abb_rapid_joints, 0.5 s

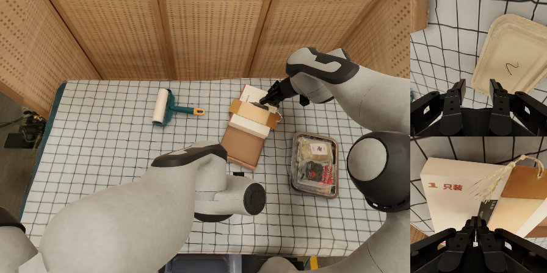R joints -22 40 18 -99 29 130 30, 654 -211 65, 0 56 -83, -98 18 12, 1. L joints -7 3 -40 -154 44 140 -47, 296 25 75, 23 37 -90, -96 -8 -28, 36. Camera 164 18 871, 36 1 -93, 5 -100 1
T_ROB_R: MoveAbsJ [-21.5,40.3,18.1,-99.3,29.1,130.0,30.0], vmax, fine, tool0;
T_ROB_R: g_MoveTo 1.4;
T_ROB_L: MoveAbsJ [-6.8,2.7,-39.8,-153.5,44.2,139.8,-47.4], vmax, fine, tool0;
T_ROB_L: g_MoveTo 35.6;

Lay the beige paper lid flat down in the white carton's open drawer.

T_ROB_R: MoveAbsJ [-21.4,40.0,18.0,-99.0,28.7,129.1,30.3], vmax, fine, tool0;
T_ROB_R: g_MoveTo 0.1;
T_ROB_L: MoveAbsJ [-7.1,1.5,-39.5,-153.3,45.0,138.9,-48.2], vmax, fine, tool0;
T_ROB_L: g_MoveTo 35.5;
